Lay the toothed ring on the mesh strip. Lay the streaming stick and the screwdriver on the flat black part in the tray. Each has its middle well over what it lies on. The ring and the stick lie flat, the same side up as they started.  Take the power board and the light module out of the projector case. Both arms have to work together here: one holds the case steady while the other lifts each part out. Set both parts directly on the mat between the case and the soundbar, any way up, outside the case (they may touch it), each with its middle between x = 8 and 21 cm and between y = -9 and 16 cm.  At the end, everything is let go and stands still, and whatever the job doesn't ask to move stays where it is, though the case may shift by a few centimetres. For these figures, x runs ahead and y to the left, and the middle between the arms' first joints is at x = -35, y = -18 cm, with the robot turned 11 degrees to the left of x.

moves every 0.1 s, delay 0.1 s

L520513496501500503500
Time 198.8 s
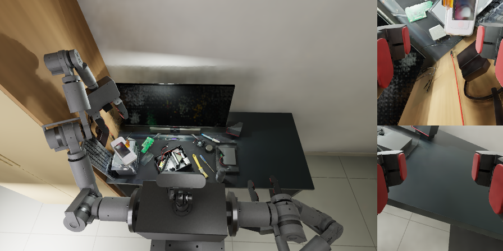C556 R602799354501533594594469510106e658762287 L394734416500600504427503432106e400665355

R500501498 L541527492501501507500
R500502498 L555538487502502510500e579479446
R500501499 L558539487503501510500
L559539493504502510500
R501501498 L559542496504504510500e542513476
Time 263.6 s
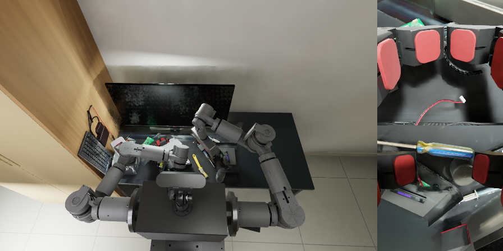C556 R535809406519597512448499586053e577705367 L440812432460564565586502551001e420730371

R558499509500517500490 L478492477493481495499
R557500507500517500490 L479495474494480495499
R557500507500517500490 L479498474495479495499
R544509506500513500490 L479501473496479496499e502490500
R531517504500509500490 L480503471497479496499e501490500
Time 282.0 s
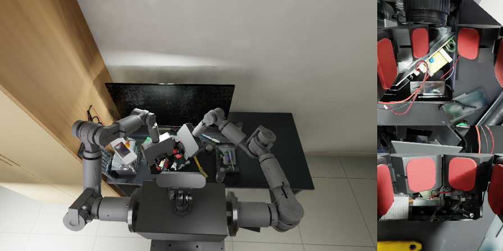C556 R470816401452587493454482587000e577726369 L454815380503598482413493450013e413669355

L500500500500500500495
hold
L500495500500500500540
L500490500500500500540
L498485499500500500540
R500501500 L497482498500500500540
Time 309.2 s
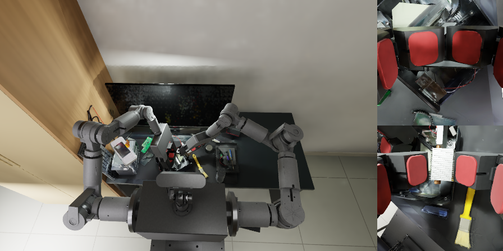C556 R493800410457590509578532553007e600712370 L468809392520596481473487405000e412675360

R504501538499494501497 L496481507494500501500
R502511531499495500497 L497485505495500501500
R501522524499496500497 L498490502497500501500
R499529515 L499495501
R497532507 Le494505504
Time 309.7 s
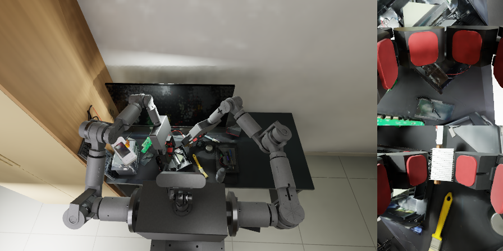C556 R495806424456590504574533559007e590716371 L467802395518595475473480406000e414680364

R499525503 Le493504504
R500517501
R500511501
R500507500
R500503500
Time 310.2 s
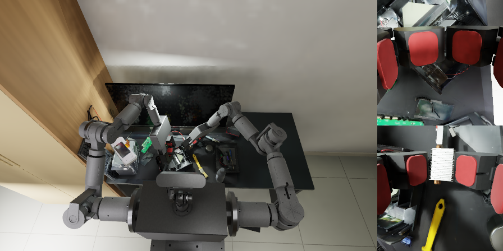C556 R494816425456590504573534559007e588721371 L467802394518595474473480406000e413681364

hold
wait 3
R500500500501500500508
hold
hold
hold
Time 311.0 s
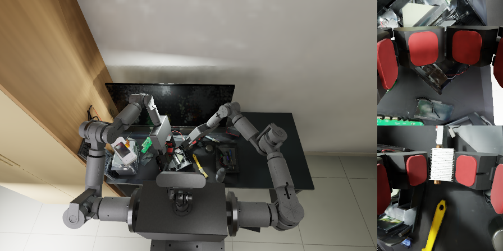C556 R494816425456590504573533560007e589722371 L467802394518595474473480406000e413681364

hold
hold
hold
hold
hold
R500500500500500500540 L500498500500500500540
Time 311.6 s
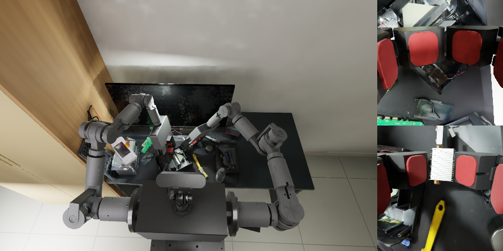C556 R494816425456590504573533560007e589721371 L467802394518595474473480406000e413681364

R500500500500500500540 L499497500500500500540
R500498500500500500540 L497495498500500500540
R499496499499500500540 L496493498500500500540
R501491501500500500540 L496492498500500500540
R501485501500500500522 L496492497500500500527
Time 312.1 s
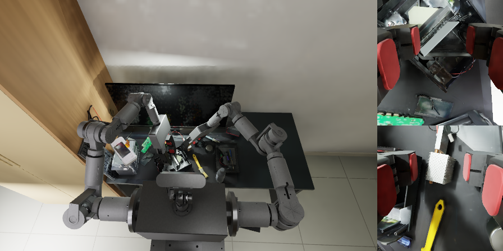C556 R495815426456590504574533559098e589720371 L466799394518595475474480406095e411679364

R501480501500500500506 L495491497500500499512
R500478500 L495491497e492495499
R500478500 L496493498
R499479499 L497494499
R498482499 L498496499
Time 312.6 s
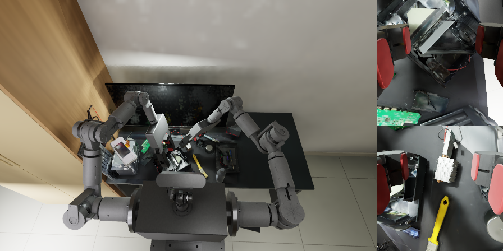C556 R495804426456590504573533559106e588715370 L464795393519595475474480406106e409676362

R498485499 L499498499
R499492499
R500498499
hold
hold
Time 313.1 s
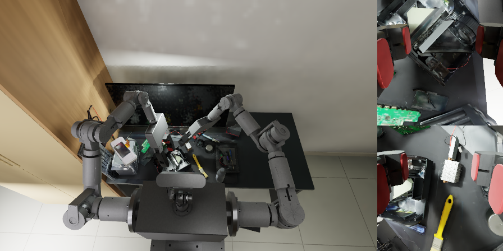C556 R494800425456590505573533559106e587712370 L463795393519595475473481406106e408676362

hold
hold
hold
hold
hold
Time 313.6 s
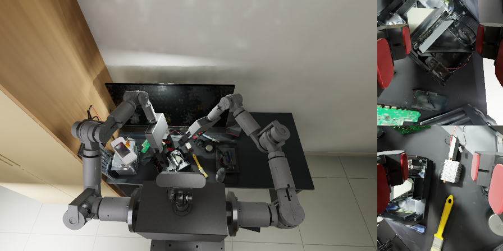C556 R494800425456590505573533559106e587712370 L463795393519595475473480406106e408676362

hold
hold
hold
hold
hold
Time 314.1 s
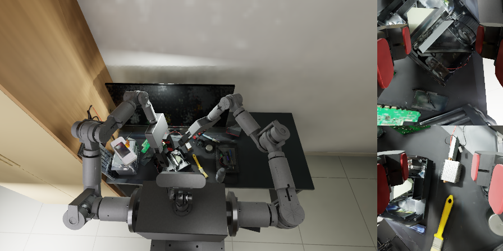C556 R494800425456590505573533559106e587712370 L463795393519595475473480406106e408676362

hold
hold
hold
hold
hold
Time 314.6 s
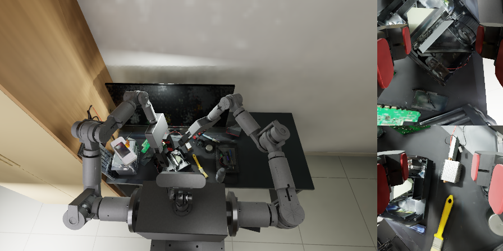C556 R494800425456590505573533559106e587712370 L463795393519595475473480406106e408676362

done
